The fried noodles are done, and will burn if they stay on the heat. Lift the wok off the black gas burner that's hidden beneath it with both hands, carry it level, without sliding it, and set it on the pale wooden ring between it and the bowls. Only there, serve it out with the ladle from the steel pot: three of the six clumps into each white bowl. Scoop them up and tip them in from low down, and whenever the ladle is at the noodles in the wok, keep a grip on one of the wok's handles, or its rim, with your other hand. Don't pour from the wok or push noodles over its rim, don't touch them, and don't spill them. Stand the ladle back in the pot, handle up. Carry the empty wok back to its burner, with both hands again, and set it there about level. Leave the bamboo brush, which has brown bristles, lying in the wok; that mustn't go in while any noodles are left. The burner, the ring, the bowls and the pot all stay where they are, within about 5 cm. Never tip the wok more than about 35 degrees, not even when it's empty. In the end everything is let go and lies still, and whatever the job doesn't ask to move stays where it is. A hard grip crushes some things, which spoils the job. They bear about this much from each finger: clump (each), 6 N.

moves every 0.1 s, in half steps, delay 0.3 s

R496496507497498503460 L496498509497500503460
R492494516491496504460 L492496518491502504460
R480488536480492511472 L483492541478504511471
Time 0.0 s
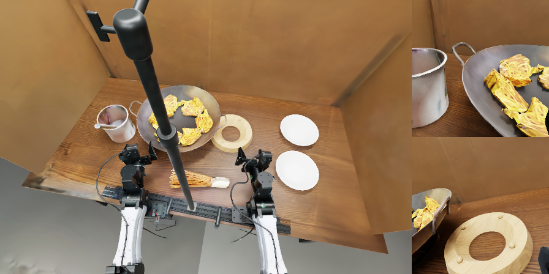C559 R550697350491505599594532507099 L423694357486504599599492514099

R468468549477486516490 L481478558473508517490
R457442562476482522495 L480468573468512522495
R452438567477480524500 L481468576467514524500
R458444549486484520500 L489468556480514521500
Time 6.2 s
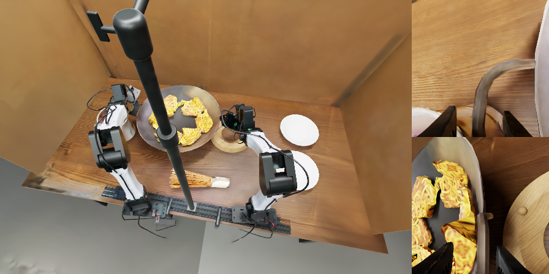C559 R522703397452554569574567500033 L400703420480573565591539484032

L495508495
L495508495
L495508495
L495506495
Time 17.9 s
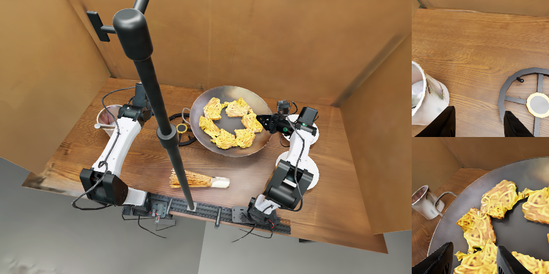C559 R556674378427527563566550555033 L435668393480564574598514514034

R431476486511484504529 L495458470522502480500
R414472483515480503513 L487454462524500480500
R411470480513478503500 L486448458528498479500
R411472480513480503500 L490448457528500479500
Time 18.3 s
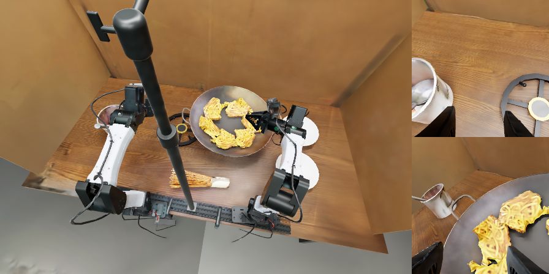C559 R544669377421521558560544567055 L430665390481561577598509518034

R411474482513480501500 L490454457526500479500
R443486487504490501500 L501464471521504483500
R446486490506492501500 L503464470523504484500
R439482494512490499500 L502464467523504484500
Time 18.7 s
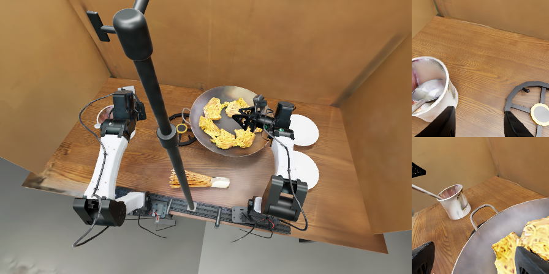C559 R529664376413514548550533580062 L423660383479555581597502523034

R422478492514486497500 L496460456527502483500
R420478492514486497500 L495454454529502485500
R421474498518488498500 L499458453529502485500
R421468504522488497500 L501462452527502485500
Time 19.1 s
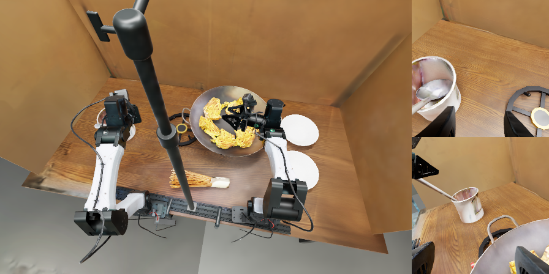C559 R518660373408510539540527587062 L419658378479550584597497526034

R449478512514496497500 L509470469522506487500
R448472514516496498500 L510470471524506488524
R439462512524494498500 L507472470524504490524
R422456508528488497500 L502472458524502490512
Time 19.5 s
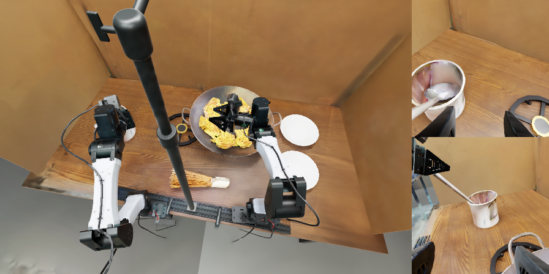C559 R504658370404508527529520594062 L415654371476542588595491530034

R447464510522496497500 L509470469522504491500
R447464512524496498500 L505474478519504492500
R437460511528494497500 L498478482517500492500
R420456509531488499500 L489480478517496494500
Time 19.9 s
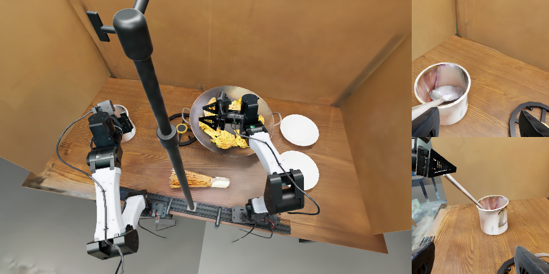C559 R494655369402507519520513597062 L412652365474536590594488532057

R415456508533488498500 L485480479515494494500
R415458508533488498500 L481480482513492495500
R415458506533488498500 L482480484513492495500
R445468509527494500500 L495480489513498495500
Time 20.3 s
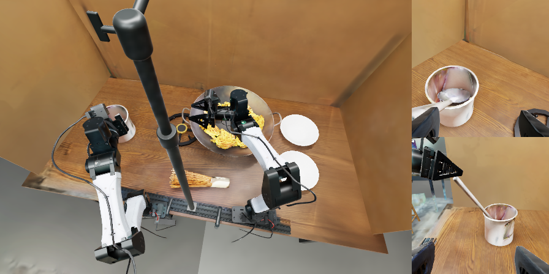C559 R483651368401505510510503599062 L407651362468533589591486538057

R445468509527494500500 L495480489514498497500
R434466509529492499500 L490480486514496497500
R417460503531488501500 L486480483514492497500
R439470504527494500500 L497480488514498497500
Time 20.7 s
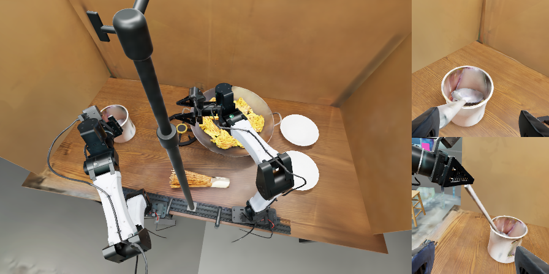C559 R471647367400505500500492600062 L401651360461533586588485546057

R448472506525496500500 L500484492514500497500
R453472509525496500500 L500486492512500497500
R448470508525496502500 L502486491512500497500
R454476507523496503500 L504484493514502499500
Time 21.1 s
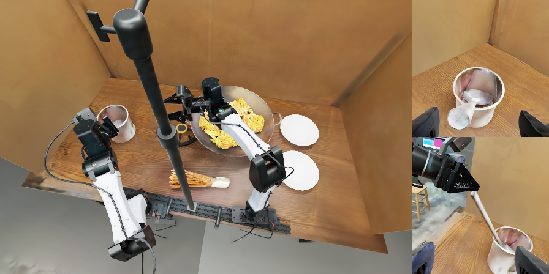C559 R460644366401506491490483598062 L396651357454533583584485552057

R461480507519498502500 L507484494514502499500
R469482507515500501500 L512484497512504499500
R473484506515500501500 L514484499512506497500
R475484506515500501500 L514484497512504499500
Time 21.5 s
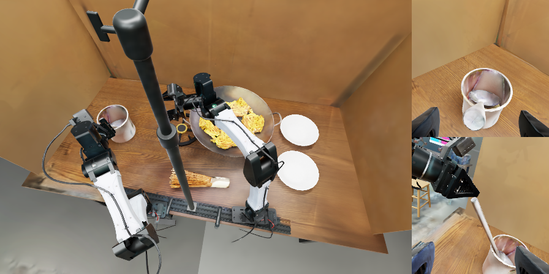C559 R453641366401507487485475596062 L393652356451533580581485556057

R475484506513500501500 L514486497514504499500
R475484506513500501500 L514488499512506499500
R474486504513500501500 L514486499512506499500
R481488505511502502500 L514484499514506499500
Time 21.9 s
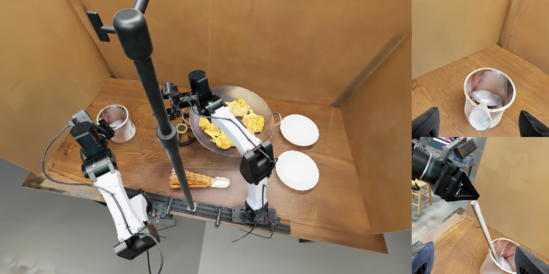C559 R450640366402508484483472594062 L392652355449533580581485557057

R487490505509502502500 L516482500514506499500
R489490507507504503500 L519482502512508499500
R491490506507504503500 L519480502512508499500
R491490506507504503500 L519480502512508499500
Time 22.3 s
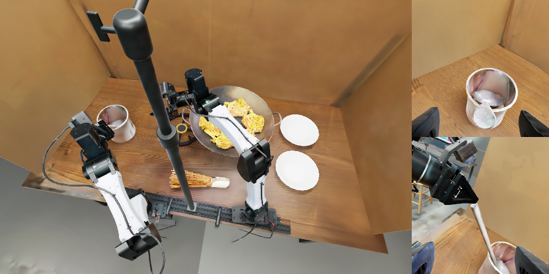C559 R448640365402508483481470593062 L392653354448532579580485558057

R491492506506504501500 L517484502510508498500
R492492508506504501500 L513492503508506498500
R493496506 L509496504504504499500
R497500503 L505502503
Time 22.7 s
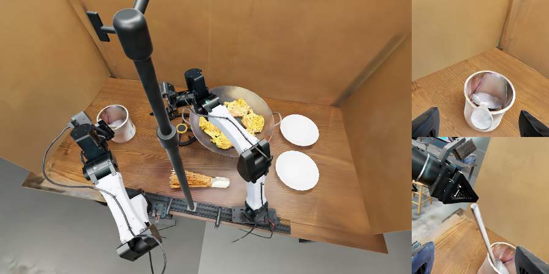C559 R447639365402508483481469593062 L392651354449530581581484557057

hold
hold
hold
hold
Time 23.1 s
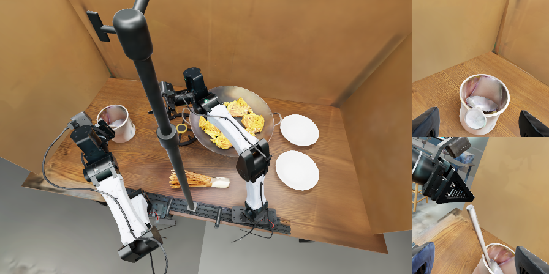C559 R446638366402508484482466592062 L394650354450527582581481555057

hold
hold
hold
L494514508
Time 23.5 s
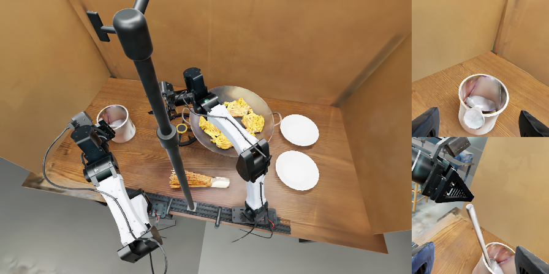C559 R446638366402508485483466592062 L394650354451527583582481555057

L489526515
L483546525
L481554531
L481558531
L482554529
L486540520
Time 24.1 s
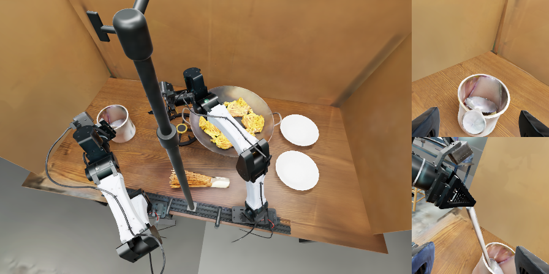C559 R446638366402508485483466593062 L392654357451527583582481554057

L490532517
L491526514
L491526514
L494520510
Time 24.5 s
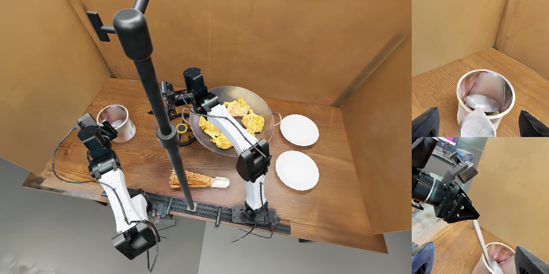C559 R446638366402508485483466593062 L390662362451528583582481554057

L494516508
L493512506
L494514508
L493514506
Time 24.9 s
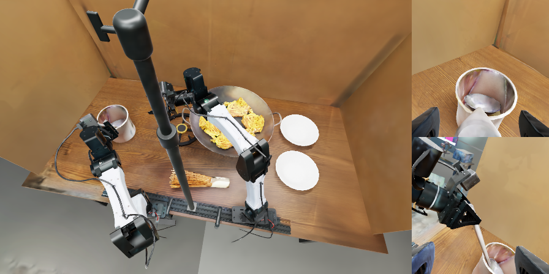C559 R446638366402508485483466593062 L389666364452528583582481554057

L495508503
L498502500
L498496499
L499492496
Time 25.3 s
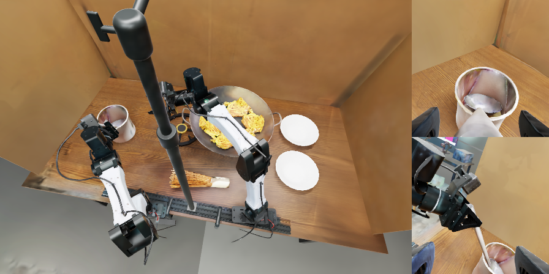C559 R446638366402508485483466592062 L388668365452529583582481554057

L499492496502498501460
L499492496502498501460
L499492496502498501462
L499492496502498501477
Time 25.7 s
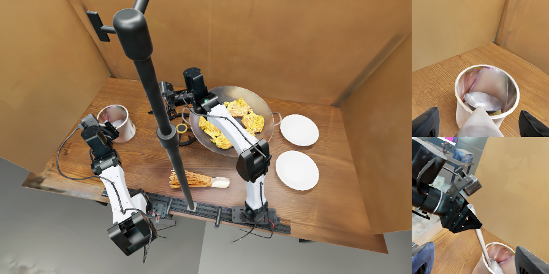C559 R446638366402508485483466592062 L388669366452530583582481554047

L499492496502498501477
L499492496502498501477
L499492496
L499492496
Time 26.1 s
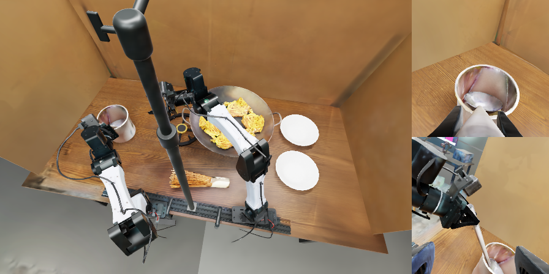C559 R446638366402508485483466592062 L388669366452530583582481554023

L499492496
L497492497
L498494499
L498494499
L498494499
L498494499
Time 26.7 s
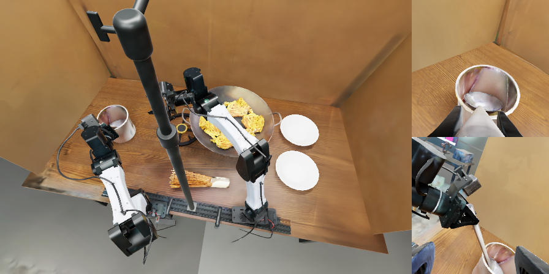C559 R446638366402508485483466592062 L388669365452530582582481555023

L498496500
L500496500
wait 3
L499484504498500499490
L496472509496500499490
L492438518489500496490
L488412529485500495490
L488388536485500497490
L489374542488502501490
L489364540490502502490
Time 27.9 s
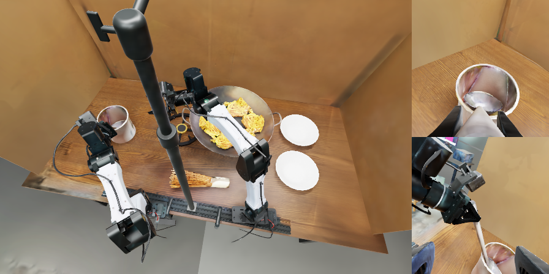C559 R446638366402508485483466592062 L387665366452536580581482556023

L490362537495502503490
L493364530497502505490
L496370526
L498384519501504504490
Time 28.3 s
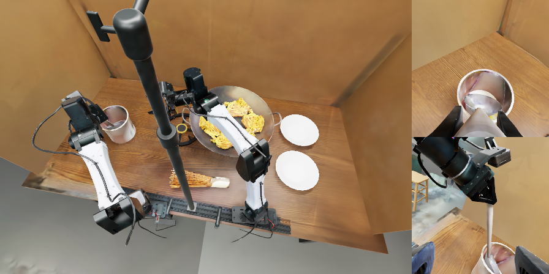C559 R446638366402508485483466592062 L385648371454548575580485559023

L500398516503504503490
L516432515503508503490
L531458517503512503490
L560480512500520502490
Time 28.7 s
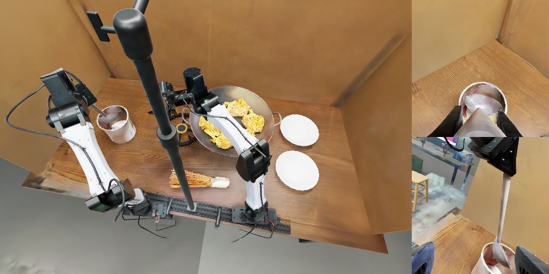C559 R446638366402508485483466592062 L384628373454550573579486559023

L578490510500524502490
L579490506500524502490
L585488492502524501490
L586490482500524502490
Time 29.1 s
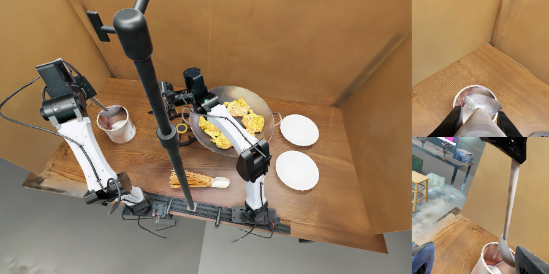C559 R446638366402508485483466592062 L390622374458549576583487554023

L590490479502524501490
L564496483500516500490
L559500482500516500490
L565504478498520500490
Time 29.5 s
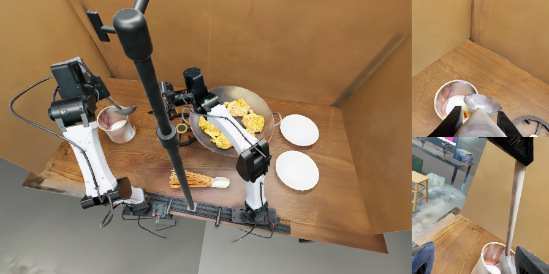C559 R446638366402508485483466592062 L405620374469548582590487541023

L577504471500524500490
L560502476500518500490
L551500473500516500490
L544504477498514500490
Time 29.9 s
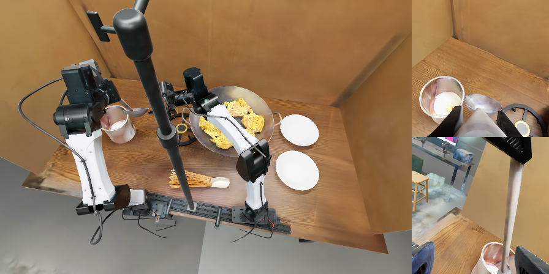C559 R446638366402508485483466592062 L416620371479548585595488530023

L544506477498516500490
L539504481500514500490
L533504482500512500490
L523506486498508500490
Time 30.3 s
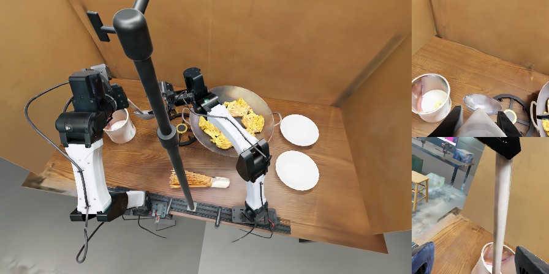C559 R446638366402508485483466592062 L426620366488548587597488520023

L520506491498506500490
L517508494498506500490
L517506492498506500490
L516506490498506500490
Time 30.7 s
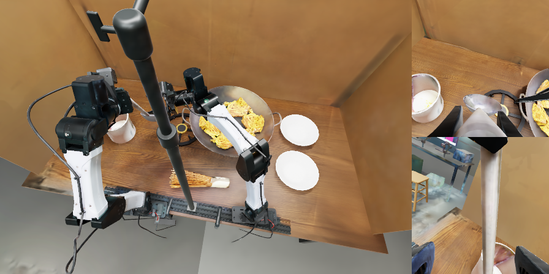C559 R446638366402508485483466592062 L431619363495547588598487513023

L518504490498506500490
L515504492
L508504498
L502502501
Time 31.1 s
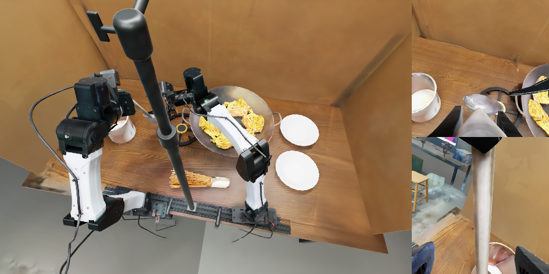C559 R446638366402508485483466592062 L434620361498547588599488509023

hold
L502502501
L502502501
hold
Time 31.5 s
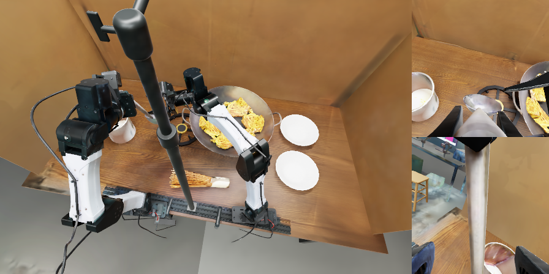C559 R446638366402508485483466592062 L435620360499547588599487508023

hold
hold
R491500498500498500480
R483502498500498500480
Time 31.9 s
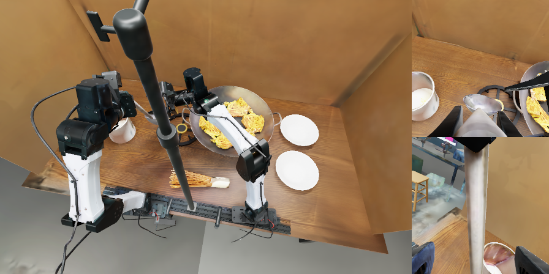C559 R446638366402508485483466592062 L435620360498548588599488509023

R461504493500496500490
R448508490500494498500
R453508493
R461506499
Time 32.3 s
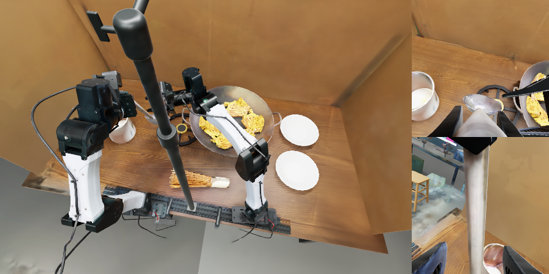C559 R445638366402508483481466592043 L435620360498548588599488508023

R468502503502502500500
R470500505
R472502505501502498500
R477506506
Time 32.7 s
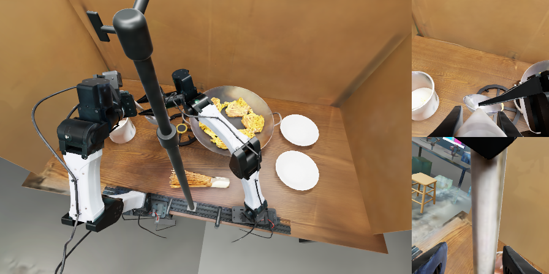C559 R437639363403509478477467591043 L435620361498548588599488509023

R481504508
R483504506
R483502506502504500500
R481504505
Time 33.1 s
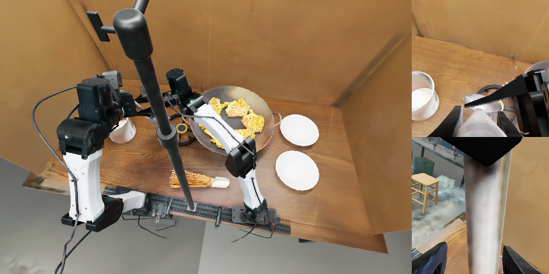C559 R433640362403509477475467591043 L435620361498548588599488509023

R483504506
R490506509
R494504510
R496502511
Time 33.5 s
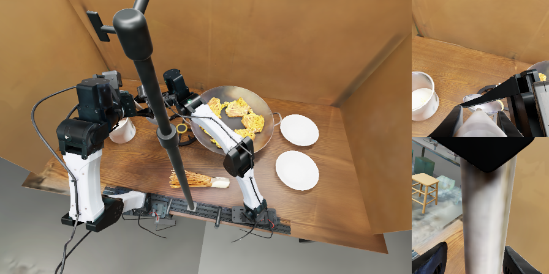C559 R431639362403509476474466591043 L435620360498548588599488508023

R496502511
R498502511
R498504509
R499504506
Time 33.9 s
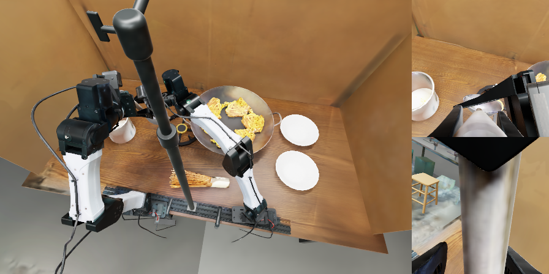C559 R430640362403509476474466591043 L435620360498548588599488508023

R499502504
hold
hold
hold
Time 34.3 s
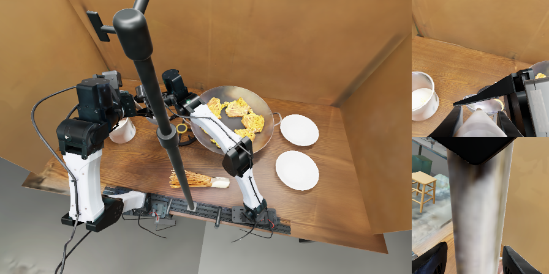C559 R430640363403510478476466591043 L435620360498548588599488508023

hold
R502498500500498500460
R501498498500498500460
R502500500500498500483
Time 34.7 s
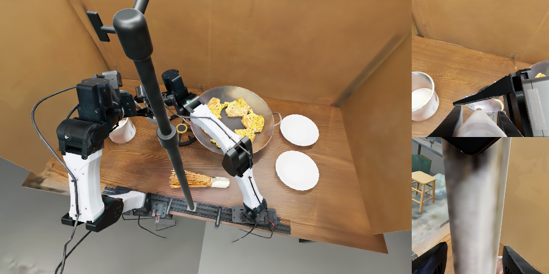C559 R429640363403510478476466591043 L435620360498548588599488508023

R501500498500498502484
R501500498500498502484
R501500498500498500484
hold
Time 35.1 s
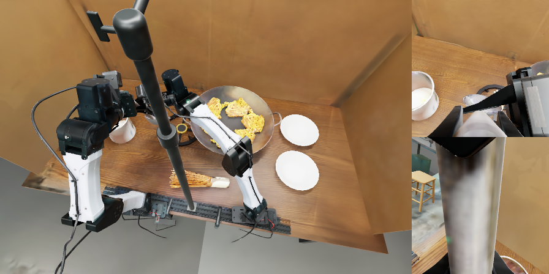C559 R429640363403510479477466591017 L435620360499548588599488508023

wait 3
L500502500500500500514
L500502500500500500510
L500502500500500500508
R502494500 L499510496
R504488499 L499510496
R504486499 L500510498
R504488499 L500510500
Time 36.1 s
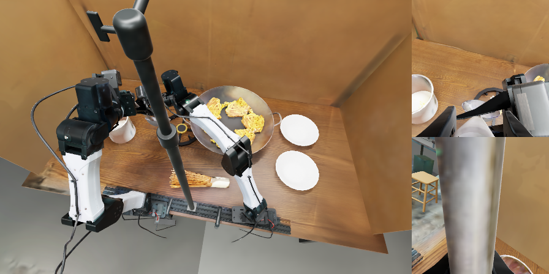C559 R429642363403511477475468592017 L435619361499546589599487508033

R502486501 L501510494
R503488505 L502508489
R503486514 L500506475
R503486522 L500504465
